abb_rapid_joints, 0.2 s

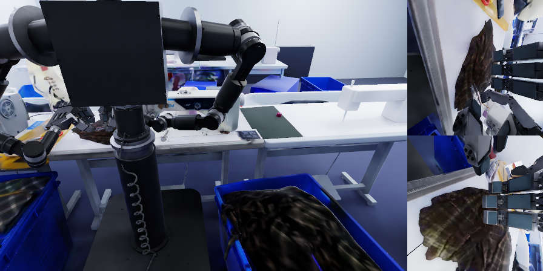R joints 112 -94 -133 -50 11 -24 6, 248 200 91, -10 32 -94, -94 -33 -2, 15, tips -113 -69 127, -99 -99 124, -66 -106 121, -44 -124 114. L joints -62 -49 -24 101 123 -98 48, 232 264 120, 31 -43 -85, 90 42 11, 48, tips -110 61 134, -113 118 134, -87 136 133, -65 156 126. Camera -812 -185 621, 87 -10 -49, -11 -99 0
T_ROB_R: MoveAbsJ [112.5,-93.7,-133.2,-50.0,11.4,-24.2,6.1], vmax, fine, tool0;
T_ROB_R: g_MoveTo 15.2;
T_ROB_R: Set_thumb [-112.5,-69.1,127.5];
T_ROB_R: Set_index [-99.4,-99.4,123.9];
T_ROB_R: Set_middle [-66.5,-105.7,120.9];
T_ROB_R: Set_ring [-44.3,-123.8,114.0];
T_ROB_L: MoveAbsJ [-61.7,-49.1,-24.2,100.6,123.4,-98.3,48.0], vmax, fine, tool0;
T_ROB_L: g_MoveTo 48.2;
T_ROB_L: Set_thumb [-110.2,61.2,134.2];
T_ROB_L: Set_index [-112.8,118.0,133.5];
T_ROB_L: Set_middle [-87.4,135.6,132.7];
T_ROB_L: Set_ring [-65.5,156.5,125.6];

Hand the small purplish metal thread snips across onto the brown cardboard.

T_ROB_R: MoveAbsJ [112.7,-93.6,-133.2,-50.2,11.5,-23.8,6.4], vmax, fine, tool0;
T_ROB_R: g_MoveTo 14.2;
T_ROB_R: Set_thumb [-111.9,-68.7,127.9];
T_ROB_R: Set_index [-99.3,-99.4,124.6];
T_ROB_R: Set_middle [-66.4,-105.6,120.9];
T_ROB_L: MoveAbsJ [-62.6,-49.4,-24.0,98.6,123.7,-97.9,46.3], vmax, fine, tool0;
T_ROB_L: g_MoveTo 47.2;
T_ROB_L: Set_thumb [-109.8,61.0,134.3];
T_ROB_L: Set_index [-113.0,118.3,133.6];
T_ROB_L: Set_middle [-87.5,135.7,132.6];
T_ROB_L: Set_ring [-65.7,156.8,125.6];
